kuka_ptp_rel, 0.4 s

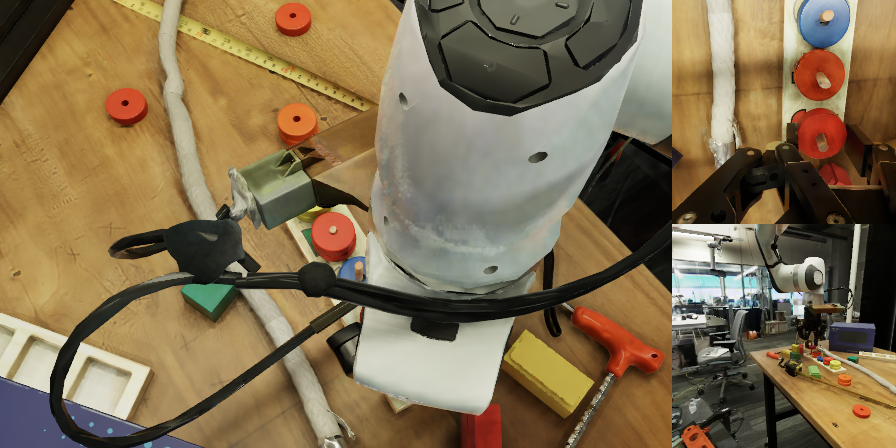R joints 8 25 5 -110 -2 134 -56, 608 147 54, -1 0 -100, -94 33 0, 35. Camera 777 203 560, -36 -29 -88, -66 75 2

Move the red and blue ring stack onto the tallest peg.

PTP_REL {A1 0.06, A2 0.94, A3 -0.03, A4 -0.06, A5 -0.13, A6 0.99, A7 0.11}
GRIP(17.4)
